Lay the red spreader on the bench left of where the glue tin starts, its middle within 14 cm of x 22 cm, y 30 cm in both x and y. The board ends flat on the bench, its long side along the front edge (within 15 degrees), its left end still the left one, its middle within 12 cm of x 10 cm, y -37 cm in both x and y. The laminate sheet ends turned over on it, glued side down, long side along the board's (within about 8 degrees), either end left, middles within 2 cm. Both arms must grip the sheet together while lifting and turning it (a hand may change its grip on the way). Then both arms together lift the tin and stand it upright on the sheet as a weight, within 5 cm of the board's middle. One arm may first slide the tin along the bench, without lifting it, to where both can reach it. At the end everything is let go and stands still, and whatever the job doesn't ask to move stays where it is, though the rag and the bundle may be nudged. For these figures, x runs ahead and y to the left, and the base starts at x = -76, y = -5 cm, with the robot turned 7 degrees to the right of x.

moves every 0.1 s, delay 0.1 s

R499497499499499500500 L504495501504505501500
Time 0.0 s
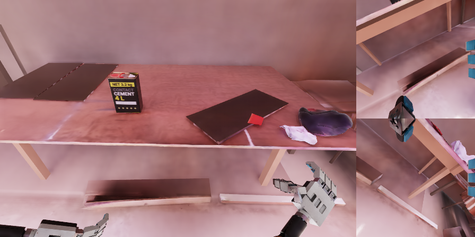C537 R626669359485571569401495484141e625640256 L391700327469543585595510530144e380646242 E500536

R498495498498498500500 L508491503507509503500
R499495498498497500500 L507492502506509503500
R498495499498497500500 L507492502507510503500
R498495499498498499500 L508491503508510503500
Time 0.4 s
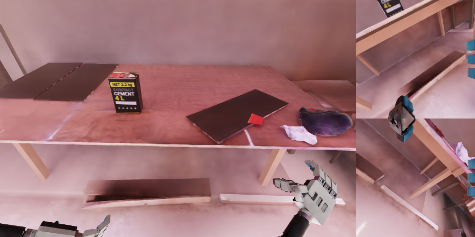C537 R625667359483573566402494481141e629640255 L394696328479533592598511518144e379646242 E500536

R499495498498498499500 L508491503507509502500
R498495498498497500500 L507491502507509503500
R498495498498497500500 L508491503507510503500
R499495498498498500500 L508492503506509502500
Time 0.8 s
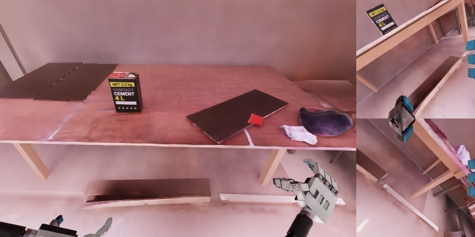C537 R624664358481575563403494477141e634640253 L398692329494520598599514503144e376645242 E500536

R499495499498498500500 L507491503507509503500
R498495499498497500500 L508491503508510503500
R498495498498497500500 L507492502507509503500
R499495498498498499500 L507491502507509503500
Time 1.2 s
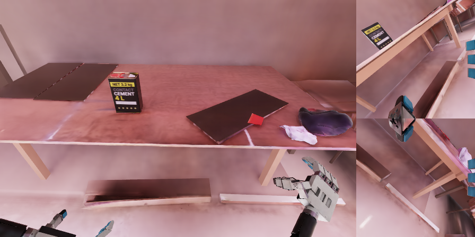C537 R623662357478577560404494474141e637639252 L401688331506510599598518492144e373645242 E500536

R499495498497498499500 L508490503507511503500
R498495498498497500500 L507491503507510503500
R498494498498497500500 L507491503507509503500
R498494498497498500500 L508491503507510503500
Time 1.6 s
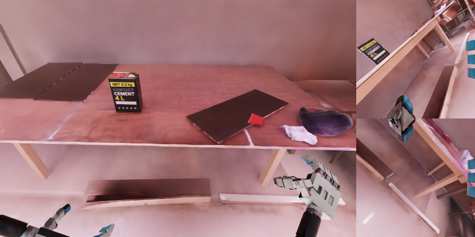C537 R622660357477580556405493470141e641638251 L405684332521499598595524479144e370644244 E500536

R499495499498498500500 L507492503507509503500
R499495499498497500500 L507492503507509503500
R498495498498497500500 L508491503507510503500
R498495498498498500500 L507492503506509503500
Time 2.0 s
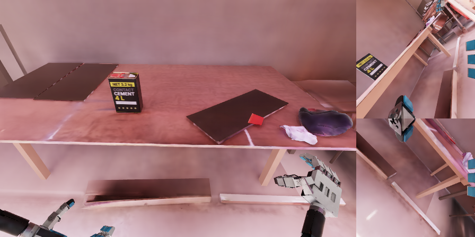C537 R621657356474582552406492466141e644637250 L408680333536490593589532468144e368642246 E500536

R498495498498498499500 L507492503507510504500
R498494498498497499500 L508491503508511505500
R499495499498497500500 L507492503506509504500
R499495499498498500500 L507492503506509504496
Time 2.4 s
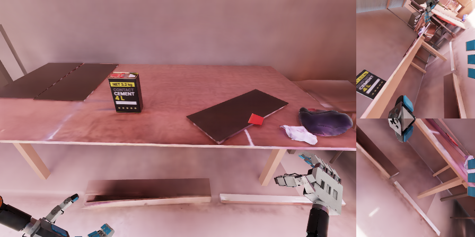C537 R620655355473583548408492462141e647636250 L412676334551483584581541459144e365640249 E500536

R498495498497497500500 L508490503508510505500
R498496498498498500500 L507492503506509504500
R499495498498498500500 L507493503506509504500
R498494499497497500500 L508491503508511505500
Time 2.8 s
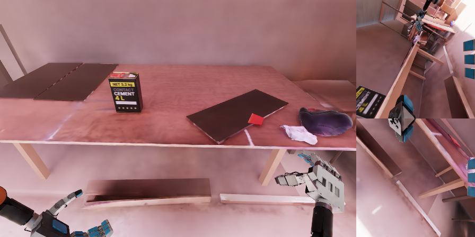C537 R619653354471585544409490459141e649635249 L415673336564478574572551452138e363639253 E500536

R499495499 L507493502506509504500
R498495499499498500500 L507493503506508505500
R497494498497496499500 L508491503507511506500
R499495498498497499500 L506492503505509504500e492492511
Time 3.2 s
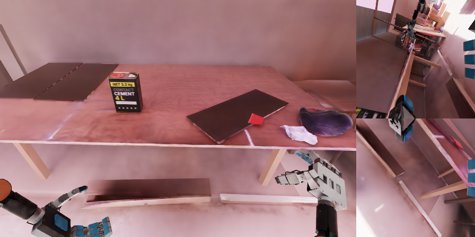C537 R618650354470587538411489455141e652634249 L419669337578477558558563447138e361636258 E500536

R499494499498498500500 L506493503506508505495
R498494499497497500500 L508492503508511507495
R498495499 L507493503506508505500
R498496499498498500500 L507492503506508504500
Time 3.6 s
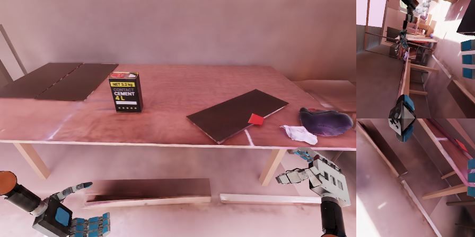C537 R617648353469588535413488453141e654633248 L422666338586478546547571447132e360633262 E500536

R497495499497497499500 L509491503507511506500
R498495500498498499500 L506493503505508505500
R497496500498497500500 L506492503506508505500
R495495500498496499500 L509491503508511507500e495488514
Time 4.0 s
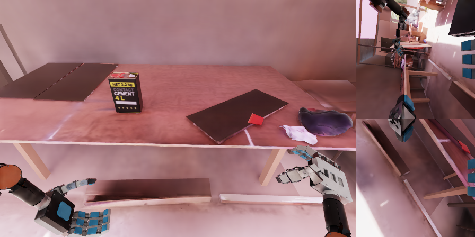C537 R615647353468590530415487449141e655632249 L425663339593482532533579448132e360630267 E500536

R497496501498497499500 L507493503506509505500e495489512
R496497501498497500500 L506494503506509505496
R495496501498496499500e498501500 L508492504507510507500
R496496502498497499500e497502499 L507493503505508505500
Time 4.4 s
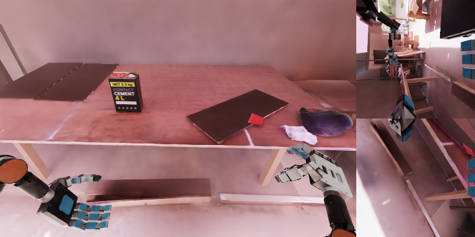C537 R613645353468591525418486445141e657631250 L429660340598488516518586453129e359626272 E500536

R495497502498498499500 L507493503506508505500
R493497502497496498500 L509491504508510507500
R495498502498496499500 L507492503506508506500e498487513
R494497503498497499500 L507493503505508506500e498486513
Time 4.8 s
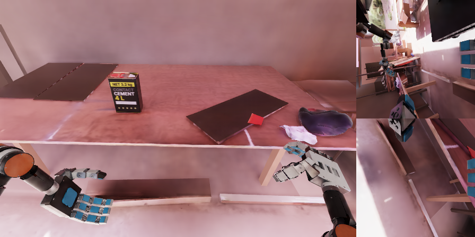C537 R611644354469593520420486441141e656631251 L432656342600497501504592460128e360623277 E500536

R492498504497496498500 L508492504507511507500
R493498503498496499500 L507493503506508505500
R494498503498496499500e495503501 L507493503506508506500
R491498505497495498500e494503503 L509492504507510508500
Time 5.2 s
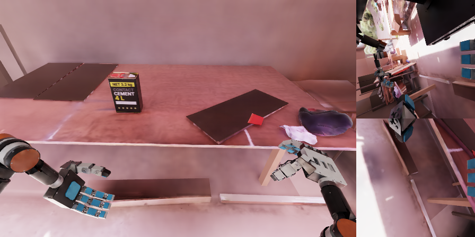C537 R608643355470594515424486437141e656631253 L435653343599507487490595469128e361618283 E500536

R493499504498497499500 L507493504506507505500
R493498504499497499500 L507493504506508505500e500486511
R491499505497495498500 L509492504507511508500e502482515
R493499504498496498500 L506493503506508506500
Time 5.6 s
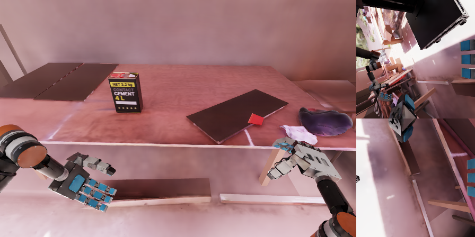C537 R603643357472596508428485432140e654631255 L439650345594521473474595483128e363613288 E500536

R493498504498496498500 L507492503506507505500
R490499505497495498500e494501507 L509492504507510508500
R493498504498496499500e493503504 L507493503506508506500
R493498504498496499500 L507493503506508505500
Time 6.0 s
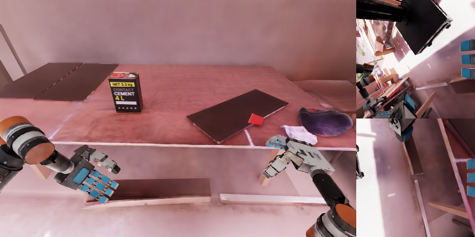C537 R600642358474597504432484428140e653631258 L442647346588531465465594494129e366609292 E500536

R491499506497496498500 L509492504507510507500e505483512
R493499504498497498500 L507493504506507506500e503483510
R492498504498496498500 L506493504506508506500
R490499505497495498500 L509492504507511508500
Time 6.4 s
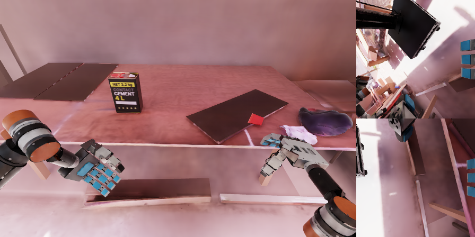C537 R596642360477597497437483424140e652630263 L446644347578544456455589510129e368603296 E500536

R493498504498496499500 L507494503506508506500
R493498504498496498500 L507493503506508505494
R491499506497495497500e492500509 L509492504507510507494
R492498505498496499500e492501506 L507493503506507506500
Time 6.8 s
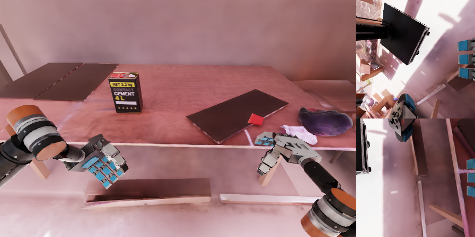C537 R593641362481598493441483421140e651628266 L449641349568555451450583524121e372600299 E500536

R492498504498497500500 L507493503506508506500
R491499505497495498500 L509492504507511507500
R493498504498496498500 L507494503505508505500
R493498504498497498500 L507494503506507506496
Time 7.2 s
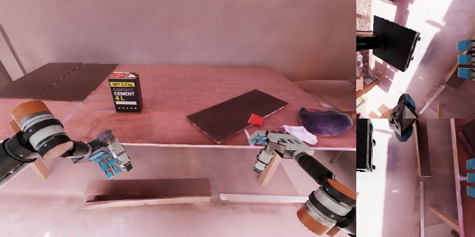C537 R589641364483598488446481418140e649627271 L452638350555566449446575539121e375596301 E500536

R490499505497495498500 L509492504508510508500
R493498504498496499500 L508493502505508505500
R493498504499497498500 L507493503505507505500e509502501
R491499505498496498500 L507493504507509507500e511503501
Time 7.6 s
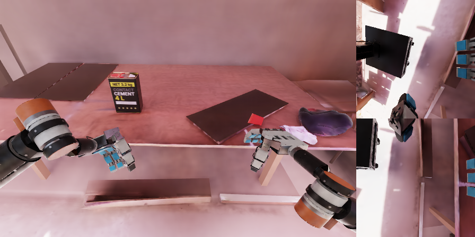C537 R586640365487598483451479416140e648624275 L455635352541575449445565552116e379593303 E500536

R493499505498496499500 L508494502506508505500
R494499504498496498500 L507494502505507505495
R493499503498496498500 L506494503505507505495
R494498504498497499500e494498507 L506495503505507505500e507504500
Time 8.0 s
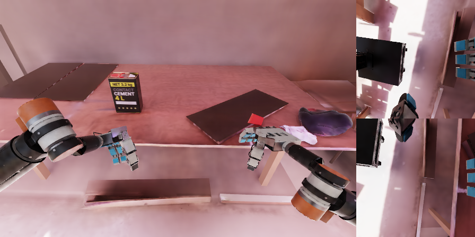C537 R582640367491597479456478413140e647622279 L458632353528583452447555565112e382593304 E500536

R495499503498498499500e494499506 L505496502504506504500e508507499
R494499503499498499500 L506496501503505503500
R496499503499497499500 L504496502504505503500
R496499502499498499500 L504496502504504503500
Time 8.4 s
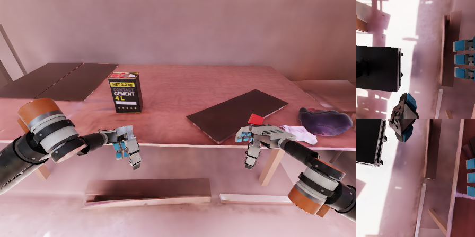C537 R579640368494597476460476412140e645620282 L461630354517588456451547574111e385594304 E500536

R497500502499498499500 L503497502503504503500e506505499
R497500502 L503497501502504503500e506508498
R498499502499499499500 L503498501502503502500
R498500501 L503498501502502501500
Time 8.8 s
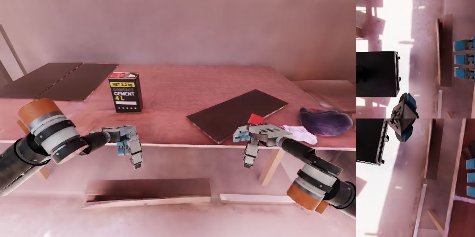C537 R578640369496597475461475411140e645619284 L462629354511590458453542578111e387595304 E500536

R498499502499499500500 L502499501501502502495
R498500502 L502499501502503502495
R498500501500499499500 L502498501502502501500e503507498
R498500501 L501498501501502502500e505507498
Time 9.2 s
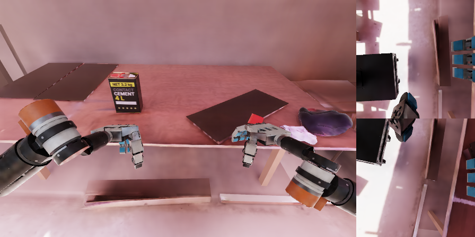C537 R577639370497596474463474411140e644618285 L463628355507592461455538581105e387595304 E500536

R498499501499499499500 L502499500
R499500501 L501499500501501501500
R499500502 L501499501502502501500
R498500501499499500500 L502499501502502501500
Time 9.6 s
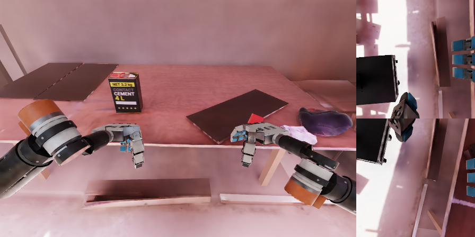C537 R576639370498596473463474411140e643617286 L464627355504593462457536583105e389596303 E500536

L501499501501502502500
R499500501500499499500e495503500 L501498501501502502500
R498500501e494503500 L502498501502502501500e504507498
R498500501499499500500 L502499501e504508497
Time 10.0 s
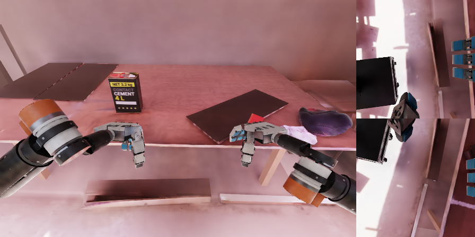C537 R576639370500596472465474410140e642617287 L464627355501593464459533585105e389596303 E500536

R499500501 L502500500501501501500
hold
hold
hold
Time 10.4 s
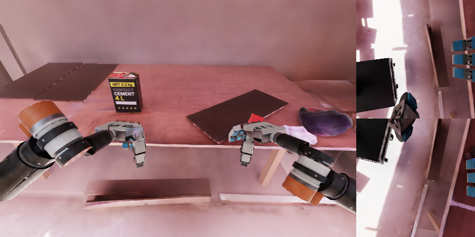C537 R575639371500596472466473410140e641617287 L465627356499594466460531586105e390597303 E500536

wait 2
R499506502
R498511504
R498513504
R498513504
R498513504
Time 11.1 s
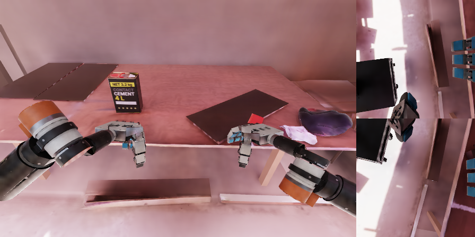C537 R574643372500596472466473410140e641618287 L465627356499594466460531586105e390597303 E500536

R498514504
R499509502
R496503505
R492501509
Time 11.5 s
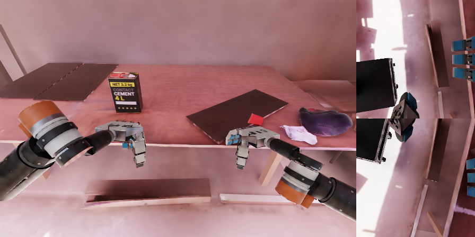C537 R573648374500596472465473410140e639619286 L465627356499594466460531586105e390597303 E500536

R491500510
R492500511
R492499511
R493499508
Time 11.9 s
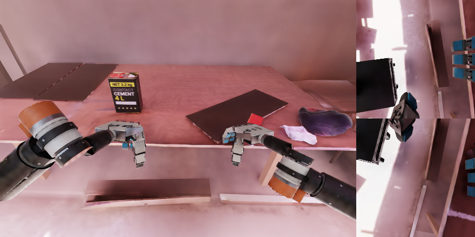C537 R570648378500596472466473410140e635618289 L465627356499594466459531586105e390597303 E500536

R500500500
R500500500
R500501502
hold
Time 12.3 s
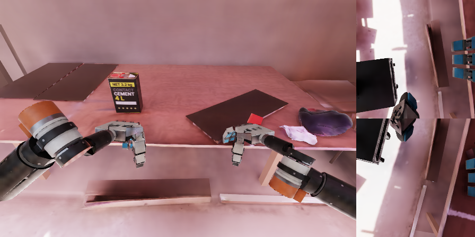C537 R571648378500596472465473410140e636618289 L465627356499594466460531586105e390597303 E500536

hold
hold
R498500502
R496500504
R495500504
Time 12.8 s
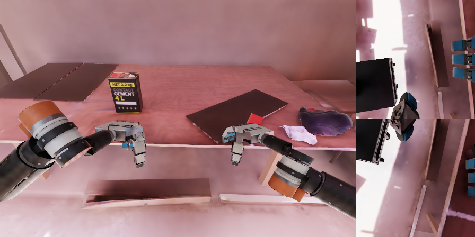C537 R570648379500596472465473410140e635617289 L465627356499594466460531586105e390597303 E500536

R495501504
R495501504
R496500504
R495500505
